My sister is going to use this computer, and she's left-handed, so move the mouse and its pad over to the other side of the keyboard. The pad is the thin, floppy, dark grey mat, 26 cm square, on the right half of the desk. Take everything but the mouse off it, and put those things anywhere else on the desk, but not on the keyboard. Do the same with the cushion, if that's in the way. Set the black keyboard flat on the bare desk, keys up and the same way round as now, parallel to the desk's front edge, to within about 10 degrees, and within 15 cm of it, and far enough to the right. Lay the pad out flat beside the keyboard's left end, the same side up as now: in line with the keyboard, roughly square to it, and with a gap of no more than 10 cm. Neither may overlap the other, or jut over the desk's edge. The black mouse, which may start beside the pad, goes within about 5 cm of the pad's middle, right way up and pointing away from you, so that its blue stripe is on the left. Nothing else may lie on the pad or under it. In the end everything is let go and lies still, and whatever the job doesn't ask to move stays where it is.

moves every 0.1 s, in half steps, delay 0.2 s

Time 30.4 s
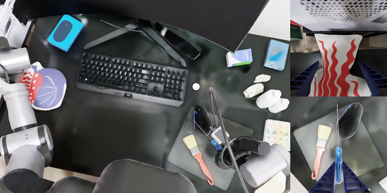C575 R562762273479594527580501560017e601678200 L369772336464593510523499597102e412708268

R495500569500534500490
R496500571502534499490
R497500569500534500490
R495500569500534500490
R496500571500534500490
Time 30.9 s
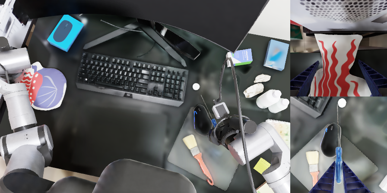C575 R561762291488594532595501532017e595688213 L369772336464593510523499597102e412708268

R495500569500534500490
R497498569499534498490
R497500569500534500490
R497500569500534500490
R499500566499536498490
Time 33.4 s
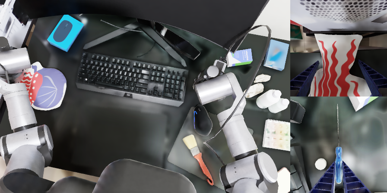C575 R559779330512594532593501462026e565696248 L369772336464593510523499597102e412708268

hold
hold
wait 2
R502478499 L500478500500504500500
R502452499 L500454500499508498500
R498434501 L499438502499508498500
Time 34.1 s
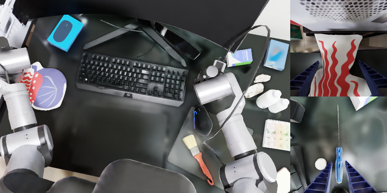C575 R559778329512594532592501462034e565696248 L369771336464593510525500597102e411707268

R494426502 L498436501499508498500
R492436484500492500500 L506436498501510496500
R489446466496484499500 L511436495501510496500
R488472445492480500500 L516456492497520495490
R486488438492476500500 L518476491492528494490
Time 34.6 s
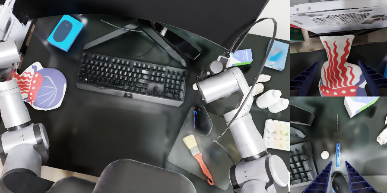C575 R558762325511595530594500467034e572694246 L370755335468594512533500594102e408706269

R488498429490476501507 L519488487492530492482
R486500431490476501507 L523492486492532492487
R486500431489476499506 L525496483490532492482
R486500429489476499500 L518502466485538498488
R486500429490476501500 L526504473488534495483
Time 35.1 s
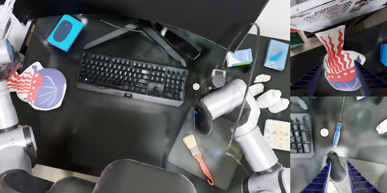C575 R555761308505597524599498487041e580694238 L376751333479597514558501581076e399703266

R486502429490476501500 L526500481490532492488
R486502429490476501505e533480477 L528500480490534492482
R486500429489476499505e536472480 L527500478490532492488
R489498433491476498505 L527500478490532492491e471476493
R487498433490476501500 L526500479490534494500
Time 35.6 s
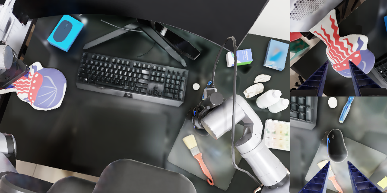C575 R552761288501599514599498511047e587692230 L385751327491599508582502557047e388697262

R488502429489476499500 L526500479490534494500
R488500431489476499500e523476486 L528500480490532492500
R491500457494486500500e522472496 L516498490495518495500e477472500
R494498470496488501500 L512500491495512497500e475470498
R490498463494486502500 L507502488496514499500
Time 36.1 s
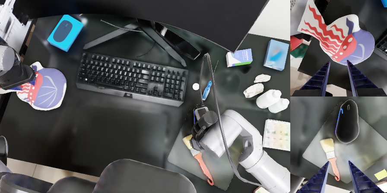C575 R550761273500600507596498527049e592688226 L391750324499600504593500536045e384693262

R492500461494488500500 L512502489495514497500
R494500469496490499500e510480499 L509500494497510497500
R495500474496492501500e513476503 L505500497e480470501
R497498482498492501500 Le475462500
R496500485498492501500 L495504495
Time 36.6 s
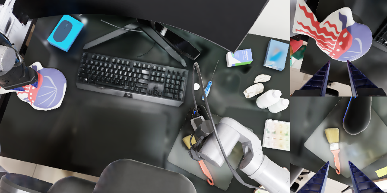C575 R548761265499600502593500536049e594685225 L394750322502600501596498527045e381689262

R496500486 L499504496
R496500486498496501500 Le486476502
R496500486498496499500e506484509 Le480464503
R496500486498496499500e506480509 L495502497
R498498492500494500500
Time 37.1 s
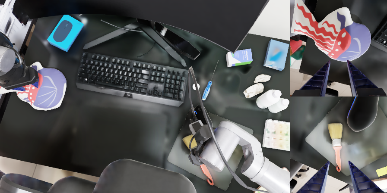C575 R548761262499600500592501540049e595683225 L393750322500600501596499526045e377683262

R497500495
Le488476503
Le490478503
hold
hold
